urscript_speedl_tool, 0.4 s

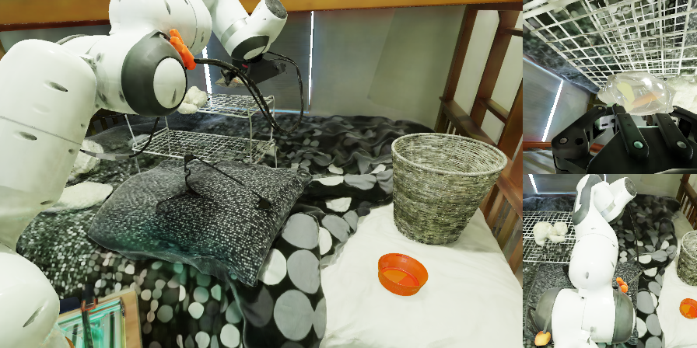R -117 209 1051, -45 63 63, -73 15 -67, 26. Camera 621, -2 49 87, 100 4 0

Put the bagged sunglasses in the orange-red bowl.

speedl(in_tool([-0.001, 0.000, -0.001, 0.00, 0.00, 0.00]), a=5)
rq_move(255)
